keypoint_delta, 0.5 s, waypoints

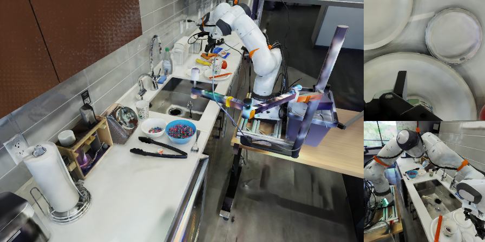R 228 721 1898, -13 99 7, 54 1 84, 88. Camera 868, 0 60 80, 100 0 0

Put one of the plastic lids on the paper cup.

R475568531522504484534502487
